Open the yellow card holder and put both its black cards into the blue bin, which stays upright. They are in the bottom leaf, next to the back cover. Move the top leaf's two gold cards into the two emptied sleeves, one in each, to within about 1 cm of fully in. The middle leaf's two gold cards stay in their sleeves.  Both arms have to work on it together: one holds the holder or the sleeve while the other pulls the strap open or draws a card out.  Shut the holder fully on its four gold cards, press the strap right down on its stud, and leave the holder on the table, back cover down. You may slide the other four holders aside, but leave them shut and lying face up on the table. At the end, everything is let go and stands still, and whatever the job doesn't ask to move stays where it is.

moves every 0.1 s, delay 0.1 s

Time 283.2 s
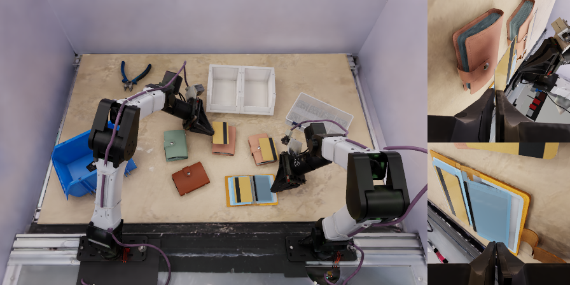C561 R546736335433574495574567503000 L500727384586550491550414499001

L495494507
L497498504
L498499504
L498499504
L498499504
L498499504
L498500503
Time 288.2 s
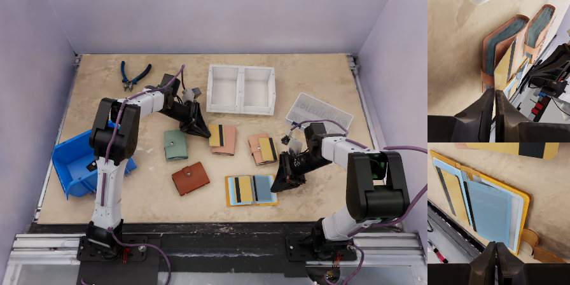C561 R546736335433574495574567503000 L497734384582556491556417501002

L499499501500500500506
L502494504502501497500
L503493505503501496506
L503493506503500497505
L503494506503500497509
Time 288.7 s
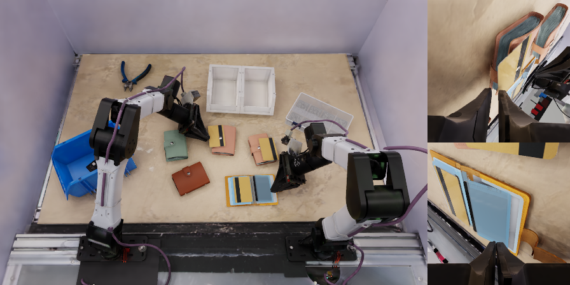C561 R546736335433574495574567503000 L496736383580560490560420503009

L503494506502500498506
L503494506503500497500
L503494506503500497500
L503494506502500497500
L503494506502500498500
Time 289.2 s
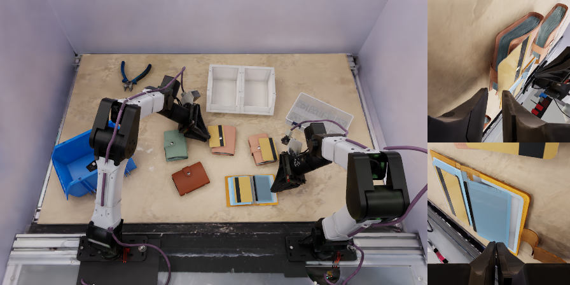C561 R546736335433574495574567503000 L496736383580560490560420503016

L502494505502500498500
L502494505502500498500
L502495505
L502495504
L502496503
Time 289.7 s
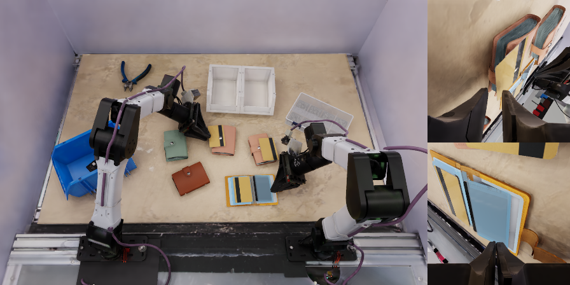C561 R546736335433574495574567503000 L496735384580559491560420501016

L501498500
hold
hold
hold
hold
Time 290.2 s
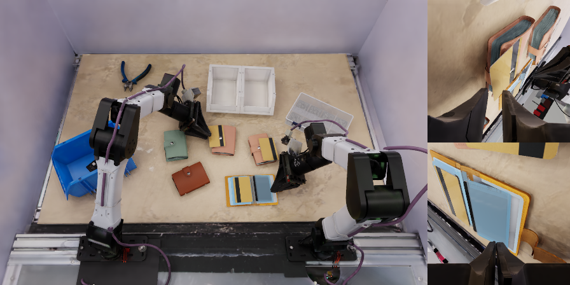C561 R546736335433574495574567503000 L497734384581558492559419501016

hold
L499502500
L499503500500499501500
L498503500
L498504500500499502500
L498504500
L498504499
L500504498
L501504497499500502500
L503504495
L504504494499501502500
L505504493
L506504492499502502500
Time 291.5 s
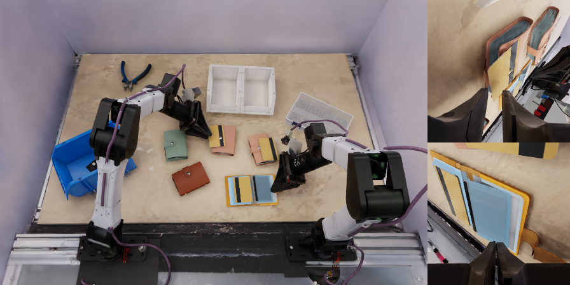C561 R546736335433574495574567503000 L497734384581558492558419500016

L506504493499502502500
L506504493499502502500
L504504494
L502504495
L501504496
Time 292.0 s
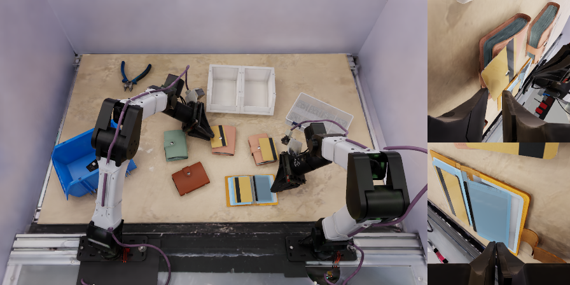C561 R546736335433574495574567503000 L499734383581558490558419499016

L500504497
L500504497
L500504497
L500504497
L500504497
L499504498
L499504499
L498504500
L498503500
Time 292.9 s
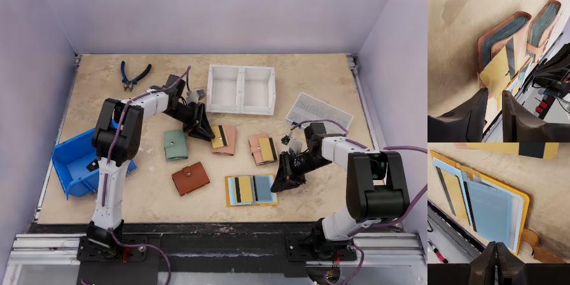C561 R546736335433574495574567503000 L500734382580559489559419499016

L499503500
L499502500
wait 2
L495501504500498500500
L489501508500497500500
L485501511500495500500
L482501513500494500500
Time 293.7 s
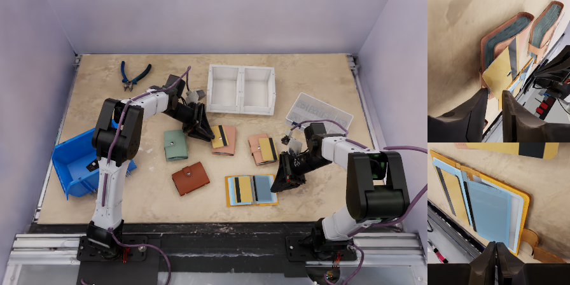C561 R546736335433574495574567503000 L499735382580559490560420499016

L481499518501490500500
L483496519502486500500
L487494520504483500500
L489487522506481500500
L491477529509479499500
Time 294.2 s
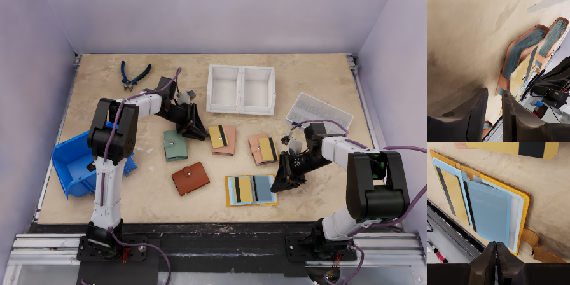C561 R546736335433574495574567503000 L494738385579561497561421509016

L491472533511478498500
L490475533511478498500
L491478531510478498500
L494483524508484499500
L497486518507490499500
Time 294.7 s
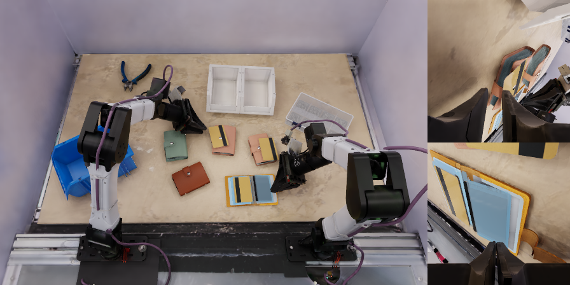C561 R546736335433574495574567503000 L492735392577562518559421518016

L500488513506495499500
L501491508504497499500
L502492505504498499500
L502495503503499499500
L503497503503500499500
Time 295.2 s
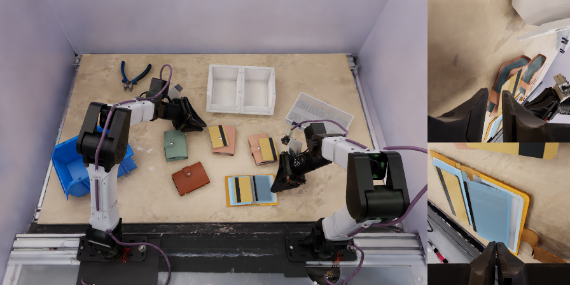C561 R546736335433574495574567503000 L492735394575562522559421520016

L503498502
L503498502
L503498502
L502498502
L502498502
L501498502
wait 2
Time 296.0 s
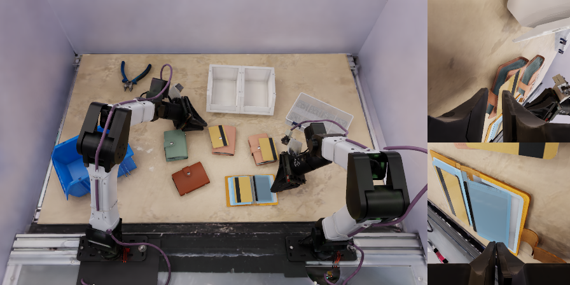C561 R546736335433574495574567503000 L492735395576561524558421518016

hold
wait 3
L504498497500501500500
L509498494500502500500
L512498492500503500500
L513498492500503500500
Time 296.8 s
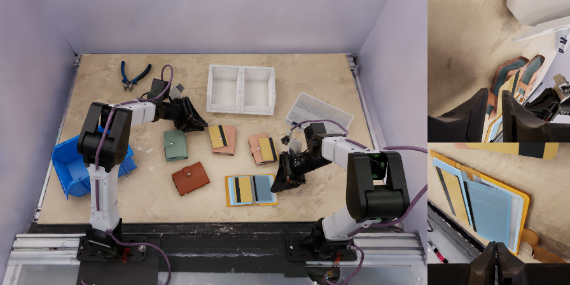C561 R546736335433574495574567503000 L494735394576561523558421518016

L508497495
L506498497500502500500
L505498497
L505497497
L506497497501502500500
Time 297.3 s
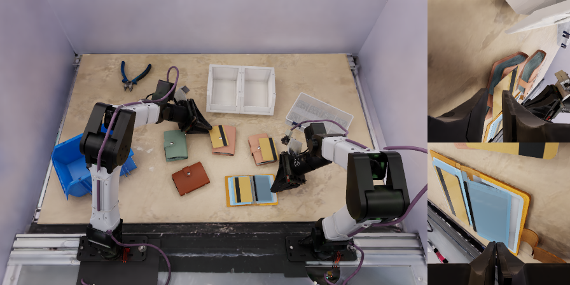C561 R546736335433574495574567503000 L497735391577561520559421516016

L505497497
L504497498
L504498498501501500500
L503497499
L502497499
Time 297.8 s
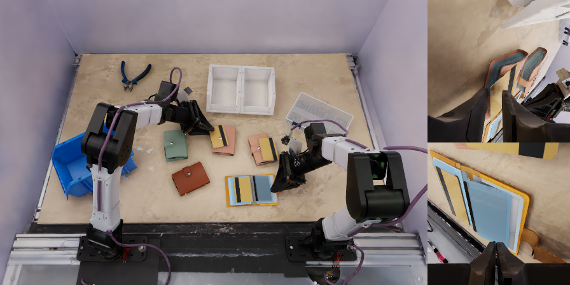C561 R546736335433574495574567503000 L499735390577561519559421515016

L501497500
L500497501
L500497501
L500496501
L500496501
L500497501
L500497501
L500497501
L500497501
L500497501
L500497501
L500498501
hold
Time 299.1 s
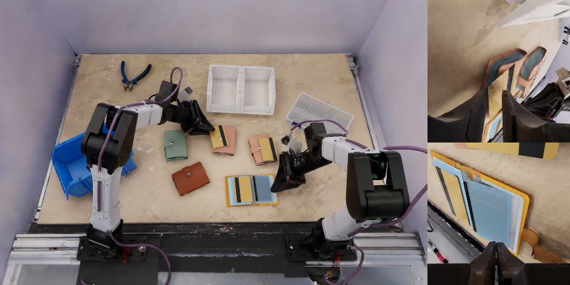C561 R546736335433574495574567503000 L499735390577561519559421515016

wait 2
L501498498499502498500
L503496496499503497500
L504494495498504496500
L505493493498505494500
L506491492497505493494
L506490491497506493494
L506490491497506493493
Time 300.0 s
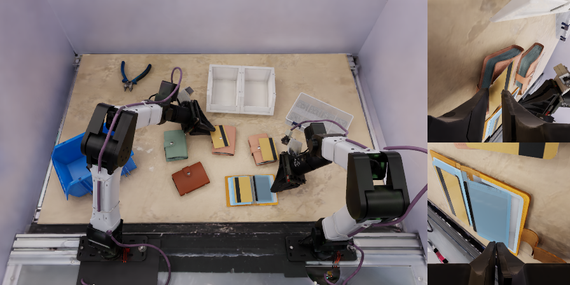C561 R546736335433574495574567503000 L500734389579559517557419514013

L506490491497506493500
L505491492498505494500
L504492493498505494500
L503494494498504495492
L503494495498503496492
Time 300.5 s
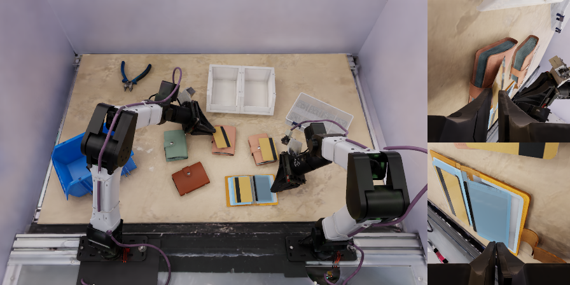C561 R546736335433574495574567503000 L501732387582556514554417514005

L502495496499503497500
L502496497499502497500
L502496497499502497500
L502497497499502498500
L501498498
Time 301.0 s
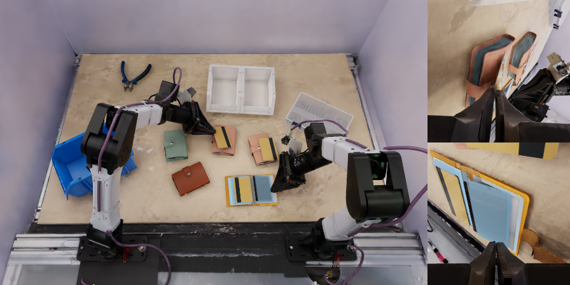C561 R546736335433574495574567503000 L501731387583554512552416513001

hold
L499495502501500499499
L496491505502499499499
L493485509504498499499
L491479512506497499499
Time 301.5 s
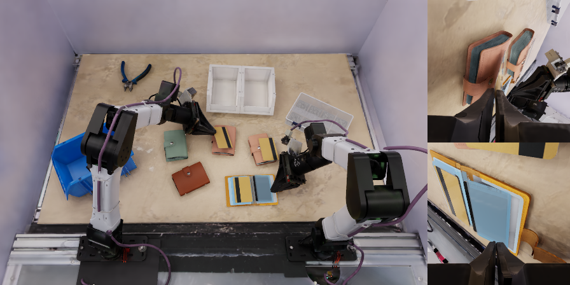C561 R546736335433574495574567503000 L502730386584553511551415513001

L492481511505497500499
L493487509504497500499
L494495507502498501499
L496499505
L496500505
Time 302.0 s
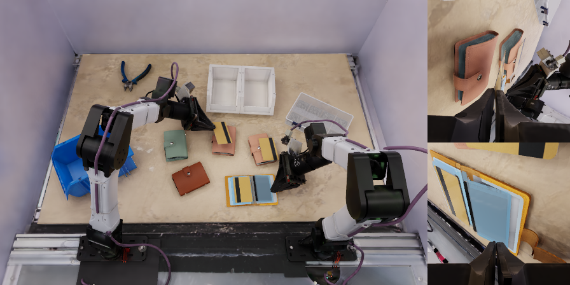C561 R546736335433574495574567503000 L501725387585551514550414510001

L496500506
L496500506
L496499506
L498499505
L499500503
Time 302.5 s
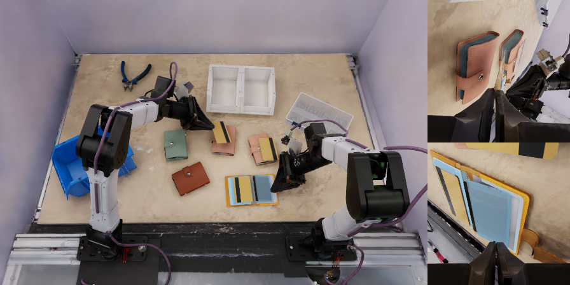C561 R546736335433574495574567503000 L500725388585551514550414511001

L500501502
L500502501
hold
hold
hold
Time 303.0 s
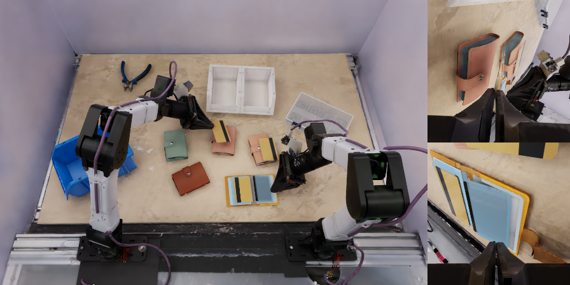C561 R546736335433574495574567503000 L500725389584552515551414510001

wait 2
R491499499 L505497490
R482498499500501500500 L509493480
R476498499 L513492467499502500499
R473498499500503500500 L515493456498503501499
R480502501500504500500 L516497449496505502499
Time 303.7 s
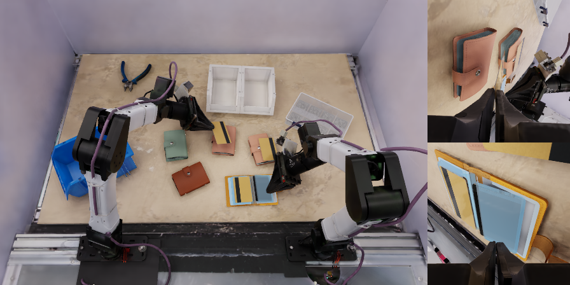C561 R541735335433574493574567504000 L501723385584552516551415508001

R485506503500505500500 L513503448495506503499
R492507504501504500500 L508506459494504503499
R495508503501503499500 L506508458493505504499
R498509503 L506510454493505505499
R499509502 L505511457492505505499
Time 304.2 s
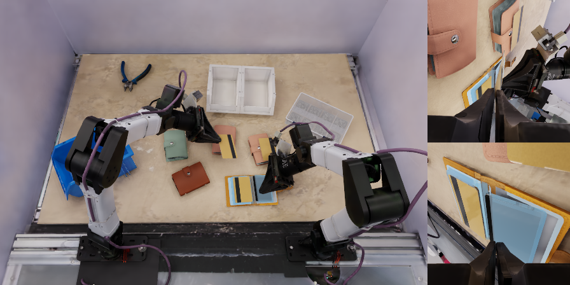C561 R537736335432573495573568501000 L506720371584554509553416504001

R500510501 L506510452492506505499
R501512500 L506509452493506505499
R501511499 L502511457493505505499
R501509499 L505512454493506506499
R501507499 L508512455493506506499
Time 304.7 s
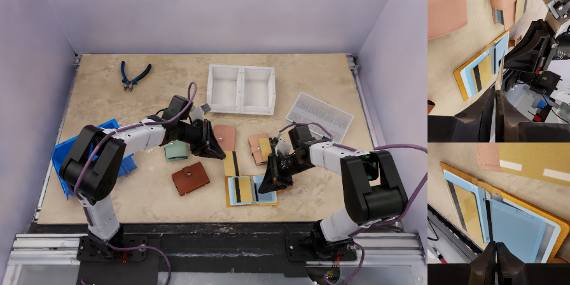C561 R536738335432573496573568501000 L509719357582557501557418501001

R502500499 L510517458492504507499
R503494499 L512518463492502508499
R511494499 L513520474493499508499
R518493500 L513521481494497509499
R523494503 L512522485494497508499
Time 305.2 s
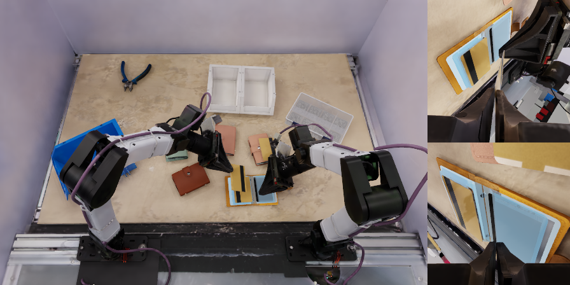C561 R537738334432574494574568500000 L515721346579561494561421498001

R523494504 L511522489494497507499
R520495503503497500500 L509522494494497505499
R513496501503497500500 L509522497495497504499
R507497500502497500500 L510519499496498503499
R502498500501497500500 L511516499497498502499
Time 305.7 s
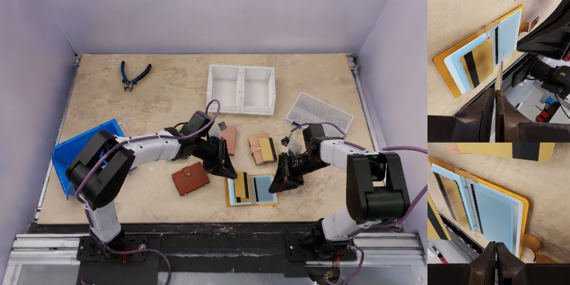C561 R545737335433574497574567499000 L518725343575565494565424501001

R501497501 L511515499497498501499
R500497502 L511514499
R500498502 L512515499
R500498502 L510514499
L508512499
